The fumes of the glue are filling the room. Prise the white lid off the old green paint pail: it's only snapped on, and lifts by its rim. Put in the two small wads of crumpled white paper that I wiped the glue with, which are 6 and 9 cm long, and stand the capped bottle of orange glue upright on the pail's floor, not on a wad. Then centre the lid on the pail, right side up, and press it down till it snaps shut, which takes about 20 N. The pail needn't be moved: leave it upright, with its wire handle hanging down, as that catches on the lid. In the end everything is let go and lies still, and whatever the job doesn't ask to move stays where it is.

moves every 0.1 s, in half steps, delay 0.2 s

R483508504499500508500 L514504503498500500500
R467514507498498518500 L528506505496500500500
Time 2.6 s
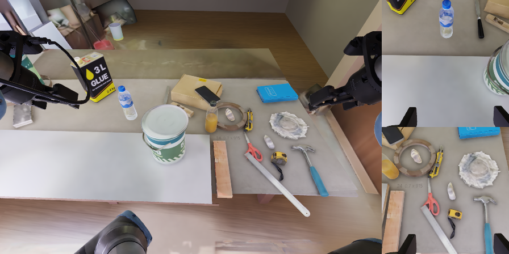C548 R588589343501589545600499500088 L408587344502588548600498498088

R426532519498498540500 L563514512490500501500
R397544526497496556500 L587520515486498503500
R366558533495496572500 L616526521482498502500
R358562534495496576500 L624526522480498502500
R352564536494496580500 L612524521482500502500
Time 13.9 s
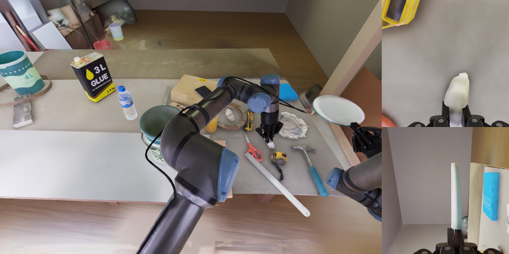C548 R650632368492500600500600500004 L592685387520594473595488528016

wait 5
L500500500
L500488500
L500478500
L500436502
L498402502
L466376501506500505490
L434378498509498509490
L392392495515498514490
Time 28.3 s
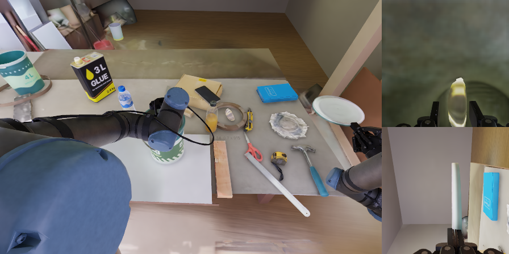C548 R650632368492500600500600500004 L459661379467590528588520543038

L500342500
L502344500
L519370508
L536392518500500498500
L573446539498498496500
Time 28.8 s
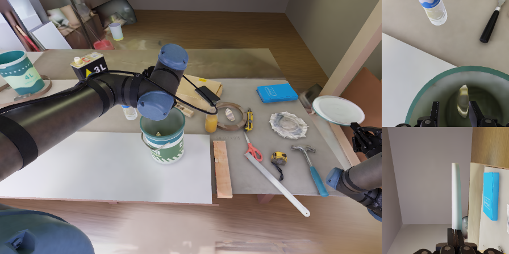C548 R650632368492500600500600500004 L459627380467590528588519543038

L597484554497498494500
L624522566497498492500
L630530571497498490500
L635538574495498489500
L633538573495498491500
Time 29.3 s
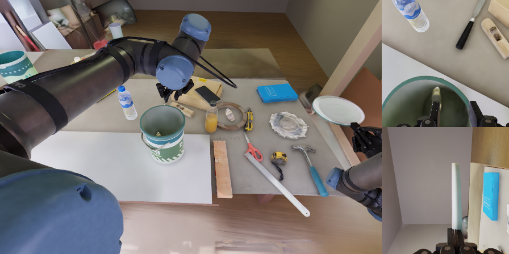C548 R650632368492500600500600500004 L475618389470592526588517544038

L636538572495498491500
L634538571495498491500
L634538571495498489500
L634538571495498489500
L636538572495498489500
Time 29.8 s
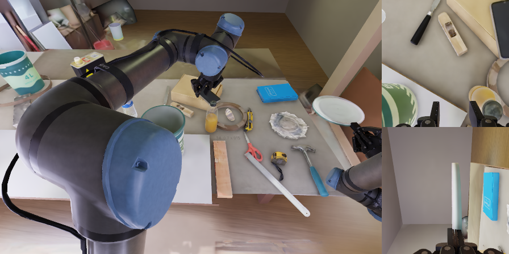C548 R650632368492500600500600500004 L509627408477595522589511545038

L636538572495498491500
L628548569495498491500
L622556564495496491500
L588588545495498489500
L560614528495498489500
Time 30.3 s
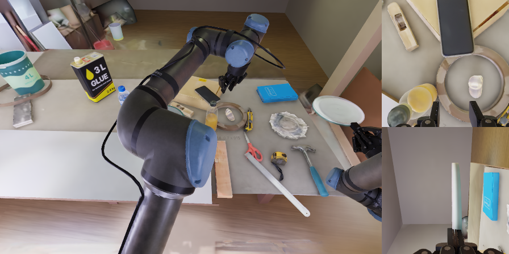C548 R650632368492500600500600500004 L537634423484597519588506546038

L523618508497498492500
L509602507497498494500
L498576498
L500542500
L500522498
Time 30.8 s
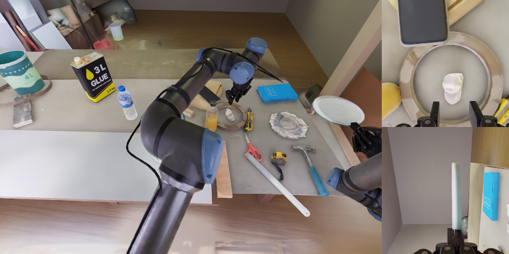C548 R650632368492500600500600500004 L549658430490598515588501548038

L502506500
hold
hold
hold
hold
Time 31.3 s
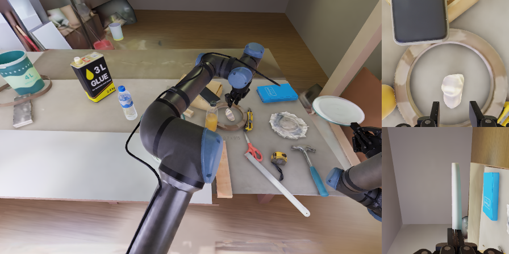C548 R650632368492500600500600500004 L549663430491598515588501548038

L498518502498504498528
L495536506498508498528
L493562511498514498527
L490572515498516500513
L493578509498512500500
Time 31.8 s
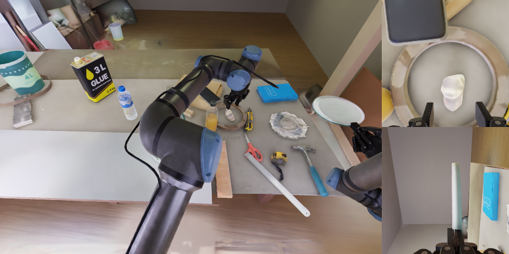C548 R650632368492500600500600500004 L549667431492599515589500545059

L495570506498506500500
L498552502
L498536502
L498518500
L500508500
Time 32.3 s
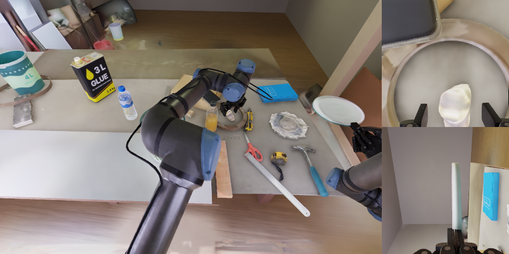C548 R650632368492500600500600500004 L548682432494599514592500539066

hold
hold
hold
hold
L500500500500500500460
L500500500500500500460
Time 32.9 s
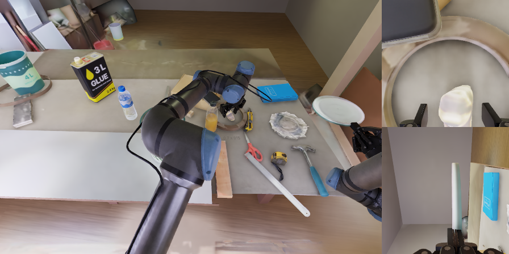C548 R650632368492500600500600500004 L548683432494599514592501539066

L500500500500500500460
L500500500500500500460
L500500500500500500469
L500500500500500500471
L500500500500500500471
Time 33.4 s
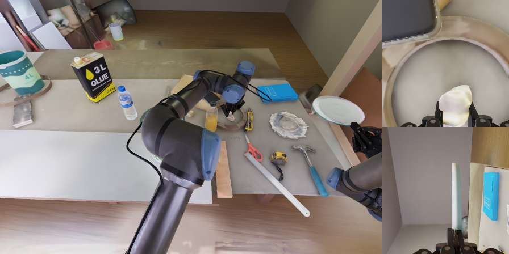C548 R650632368492500600500600500004 L548683432494599514592501539029

L500500500500500500471
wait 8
L500498500
L500494500
L498472502502504500490
L498450504504506500490
L497402506506512501490
L497372508506514501490
L497344508506518499490
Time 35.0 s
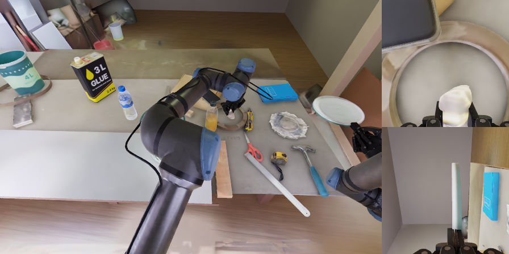C548 R650632368492500600500600500004 L548678433494599515593500537029

L495340510508518499490
L486336503508520499490
L478336498510520501490
L452348477510524501490
L433360465510526501490
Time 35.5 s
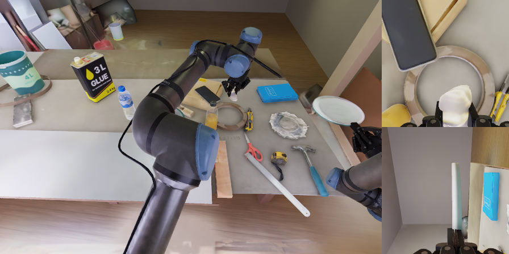C548 R650632368492500600500600500004 L546645434496598521597499523029

L403390440510526499490
L392416431510524499490
L378452416510522501490
L376468415508522501490
L370484409508520501490
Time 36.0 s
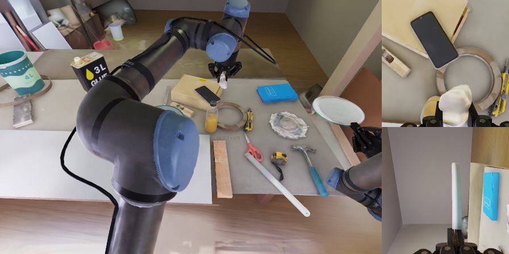C548 R650632368492500600500600500004 L528620423501596528600498503029

L370486409508520499490
L372488409508518499490
L372488411508520499490
L374490411508520501490
L376490413508520501490
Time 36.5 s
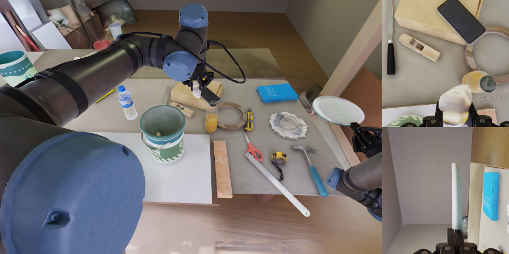C548 R650632368492500600500600500004 L498617402506594533599499487029

L393492425508516501490
L408492437506512501490
L440494456504508500490
L459494470502506500490
L483498486
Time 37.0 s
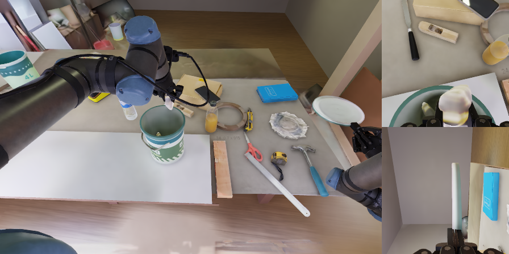C548 R650632368492500600500600500004 L473616385510593537597500474029

L493498493
hold
hold
L500516498
L502532500
L502570500
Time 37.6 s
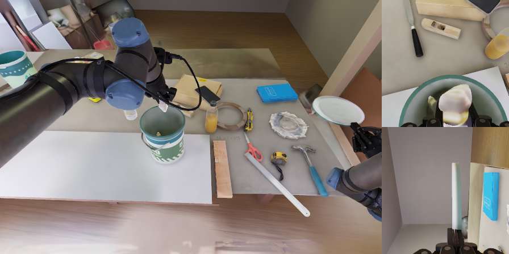C548 R650632368492500600500600500004 L470616382510592537596500472029

L500596500
L500616500
L500616500
L500620500
L498620500
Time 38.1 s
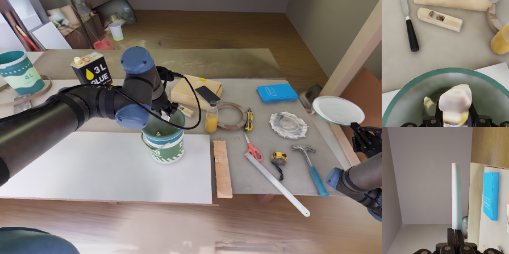C548 R650632368492500600500600500004 L470634382510592537596500472029

L500614500
L500606500
L500582500
L500564500
L500544500
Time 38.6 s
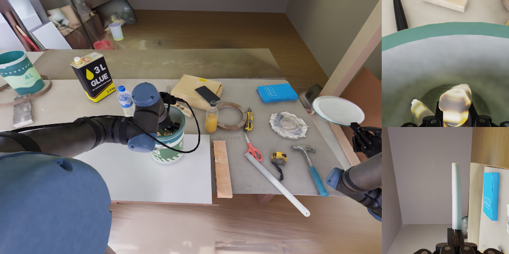C548 R650632368492500600500600500004 L470658383510592537596500472029

L498538498
L498520498
L500510500
L500500500
hold
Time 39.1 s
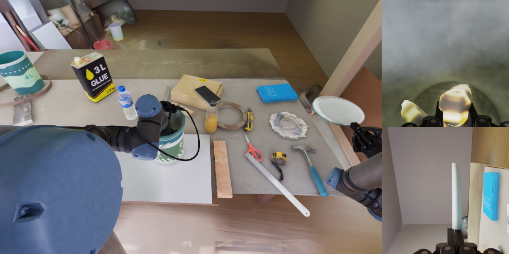C548 R650632368492500600500600500004 L470668382510592537596500472029

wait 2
L500500502500500500518
L500500502500500500518
L500498500500500500518
L500500500500500500511
L500486500
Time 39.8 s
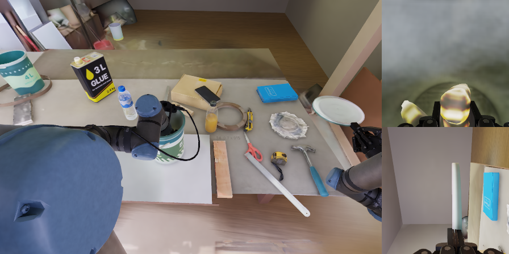C548 R650632368492500600500600500004 L470668382510592537596500472041

L500474500
L500434500
L500404500
L500368502
L500354500
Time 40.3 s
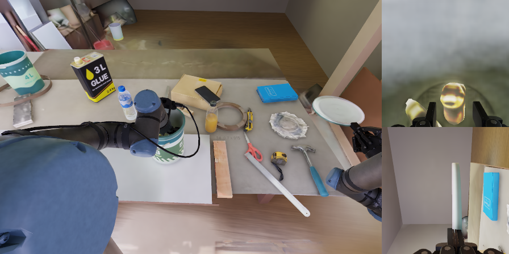C548 R650632368492500600500600500004 L470664382510592537596500472046

L500344502
L500346500
L517368508
L533388513500496500500
L571438531498492500500
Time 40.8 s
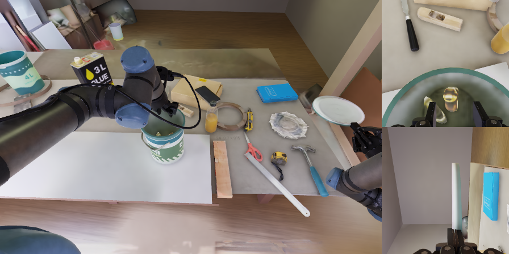C548 R650632368492500600500600500004 L470631382510592537596500472046

L596476544498488500500
L625516554496486500500
L631528557496486502500
L635536559494486501500
L633534557496486502500
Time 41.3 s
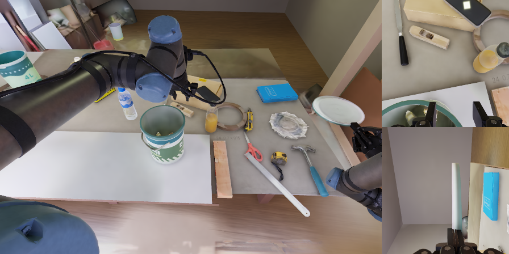C548 R650632368492500600500600500004 L490618391508593537598500480046

L616530550496486500500
L598526542498488502500
L564518528498492502500
L542514518
L517508508
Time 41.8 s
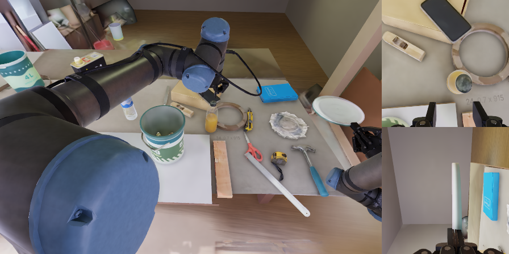C548 R650632368492500600500600500004 L516624403503594534599500490046

L508504503
hold
hold
L502518504500500500516
L503532508500500500516
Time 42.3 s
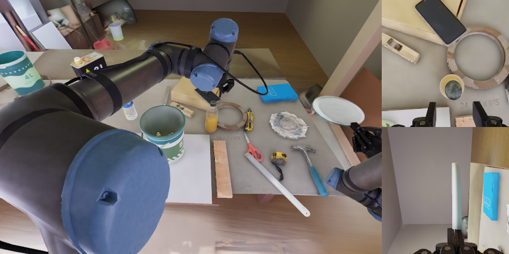C548 R650632368492500600500600500004 L520625404503594534600501491046

L502558516500500500515
L502570518
L502576522
L502570522
L502552518
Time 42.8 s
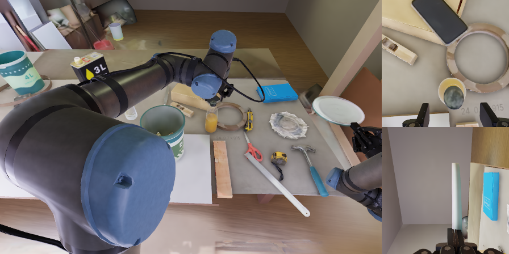C548 R650632368492500600500600500004 L521635407503594535600500491062

L501540512
L499520506
L500512502
hold
hold
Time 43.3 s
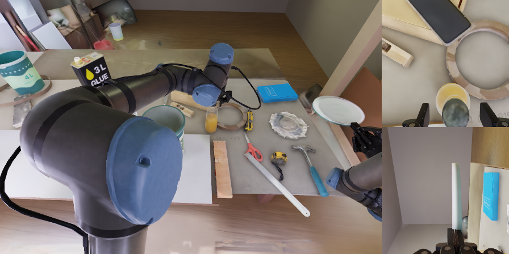C548 R650632368492500600500600500004 L521644410503594535600501491062

hold
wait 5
L500500500498500500460
L500500500500500500460
L500498500500500500460
L498498502500500500460
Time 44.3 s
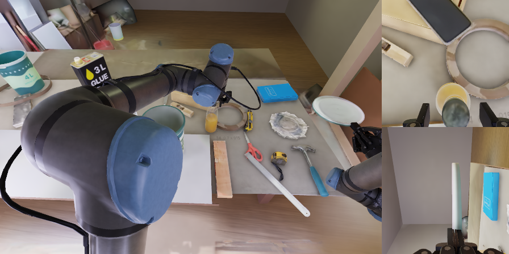C548 R650632368492500600500600500004 L521645410503594534600500491053

L498498500500500500467
L500498500500500500467
L500498502500500500467
hold
hold
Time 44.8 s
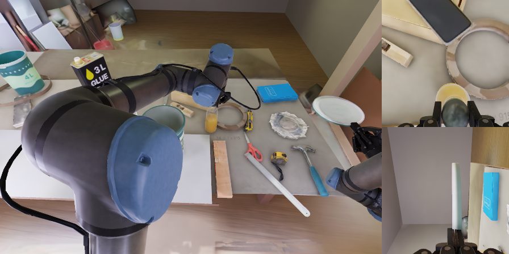C548 R650632368492500600500600500004 L521645410503594534600500491034

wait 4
L500498500
hold
L500482500
L500466500
R485498505500496502497 L496422496
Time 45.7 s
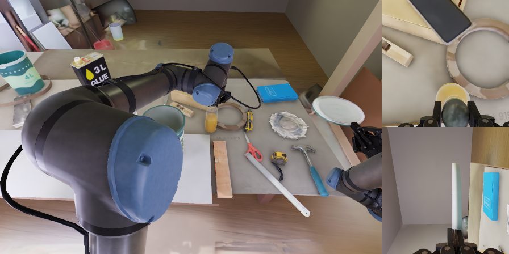C548 R650632368492500600500600500004 L521645410503594533600500491034

R469494509500492502497 L495388493
R430486519502482500497 L476364474502494498490
R403478527502476500497 L460364456502492498490
R372472538502468500497 L442366436502488500490
R359468540500464500497 L436372433500488500490
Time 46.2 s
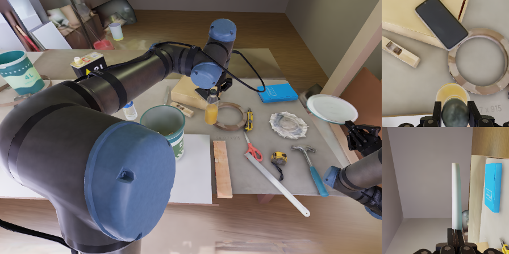C548 R642631371485500599500600500004 L518625408502594534600500492034

R351468542500462500497 L435372429500488500490
R351468540500462500497 L434372431500488500490
R353468542502462502497 L433378425502488500490
R353468542502462502497 L425386420502486500490
R353466542502464500497 L415412405502486500490
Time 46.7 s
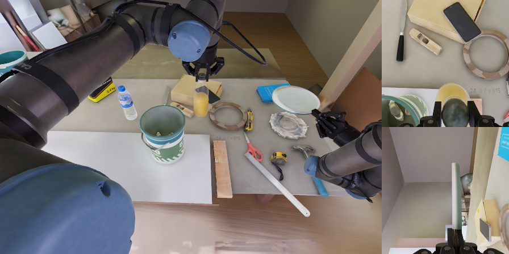C548 R613625379460499592500600500004 L506599394500594533600500500034

R351466542502464500497 L406434396500486500490
R355466542502464500497 L400466390500488500490
R357468540500462500497 L398484390500488500490
R378474534500468500497 L413502403500490500490
R397476528502474500497 L426502418500492500490
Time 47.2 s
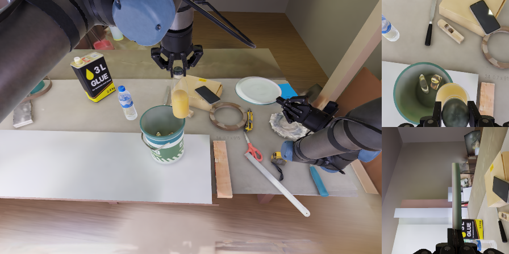C548 R576617390433498574498600501004 L484580370496594534599500512034

R434486520502484502497 L453502447
R454492514500488500497 L467500463500496500490
R481498506 L486500483
R490500503 L493500491
R498498500
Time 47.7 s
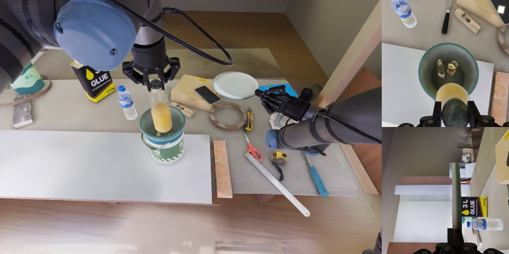C548 R558613395422497562498600502004 L471580356494594533599500517034

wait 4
L501502512500494500490
L501504526500488500490
L503520547500482500490
L503534555502478500490
L502568540502486500490
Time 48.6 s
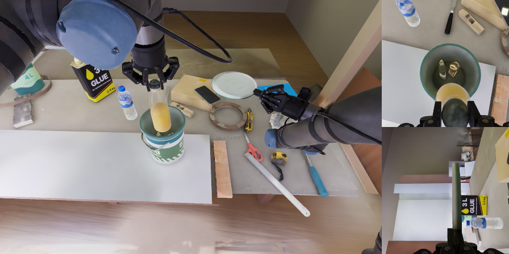C548 R557613395421498562498600502004 L470581358492594533598500522034

L502592518500494500490
L502610500
L500608500
L500610500
L500610500
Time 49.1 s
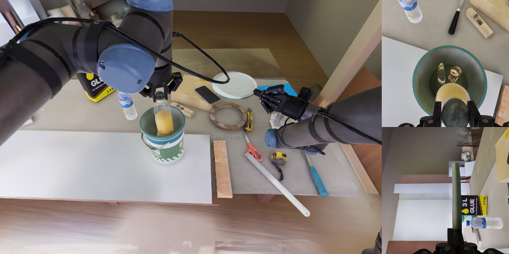C548 R557613395421498562498600502004 L471599364490594532595500530034

L500608500
L500610500
L502592500
L500578500
L500554500
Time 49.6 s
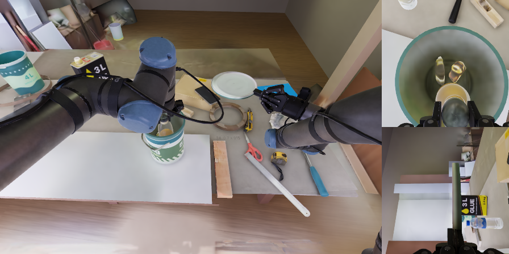C548 R557613395421498562498600502004 L471621364490594533595500530034

L500546500
L502532502
L502528502
L500518500
L500514500
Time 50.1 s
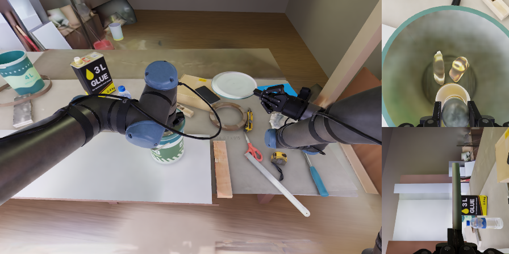C548 R557613395421498562498600502004 L471635364490594532595500530034

L500506500
hold
hold
hold
L500502500500500500515
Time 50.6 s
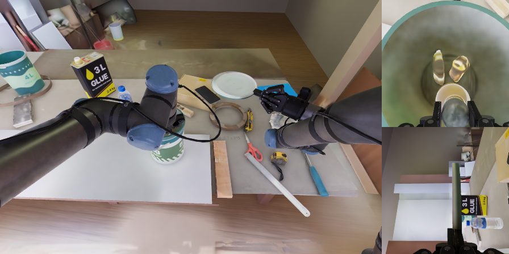C548 R557613395421498562498600502004 L471637364490594532595500530034

L500502500500500500515
L500498500500500500515
L500494500500500500510
L500468500
L502442502
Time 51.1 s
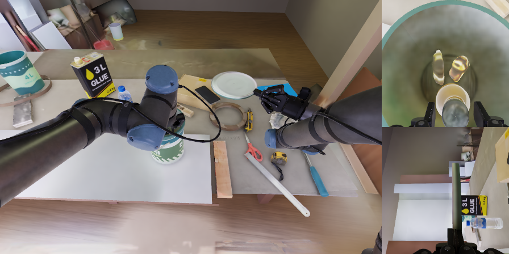C548 R557613395421498562498600502004 L471637364490594532595500530048

L499400510484500494500
L496376516469500489500
L494376523457500486500
L494400523457500486500
L494434520467500491500
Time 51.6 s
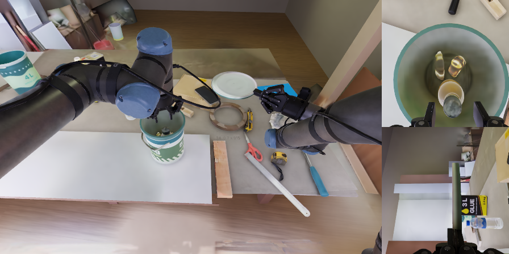C548 R557613395421498562498600502004 L470619366494598520595500530048

L497454514477500494500
L499482506490500497500
L500492504
hold
hold
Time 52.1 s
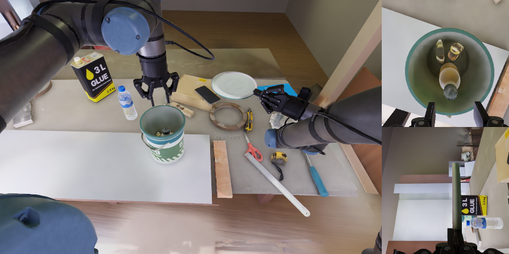C548 R557613395421498562498600502004 L469606369500600500595500530048

hold
R486502495500498500497 L500500498500500500472
R473504489500494500497 L500500500500500500472
R436506476500486500497 L500500500500500500472
R409510467500480500497 L500500500500500500489
